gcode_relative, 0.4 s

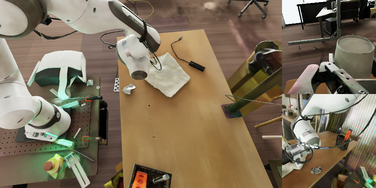R 487 432 133, 12 98 -18, 99 -14 -9, 59. Camera 432 -267 724, 3 47 -88, 100 -6 0

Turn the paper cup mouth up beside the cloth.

G91 G1 X-56.7 Y-17.2 Z30.2 A19.1 B22.4 C3.8 S59.0
